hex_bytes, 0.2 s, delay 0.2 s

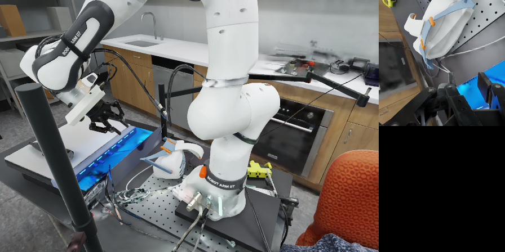R -246 418 662, 59 79 16, -71 61 -36, 35. Camera 634, 0 53 85, 100 0 0

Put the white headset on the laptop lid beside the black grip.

82D77B8CD8CC8278BD9D4
